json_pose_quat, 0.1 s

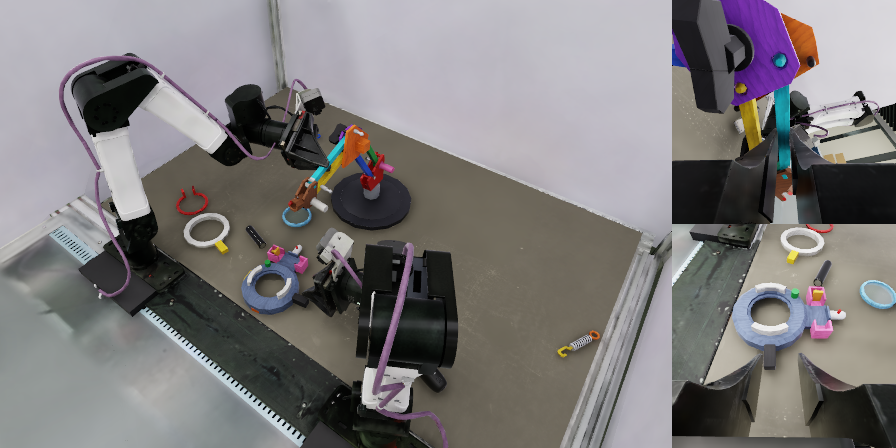R 142 -57 68, -12 96 -23, 99 14 6, 37. L 298 30 227, 22 -97 6, -36 -3 93, 11. Camera -230 -399 776, 54 42 -73, 60 -80 -1
{"right": {"position": [0.142, -0.057, 0.068], "rotation": [0.453, -0.501, -0.604, -0.422], "gripper": 0.037}, "left": {"position": [0.298, 0.030, 0.227], "rotation": [0.695, 0.685, -0.049, 0.213], "gripper": 0.011}}

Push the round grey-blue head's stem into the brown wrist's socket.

{"right": {"position": [0.128, -0.061, 0.059], "rotation": [0.467, -0.510, -0.601, -0.401], "gripper": 0.038}, "left": {"gripper": 0.000}}
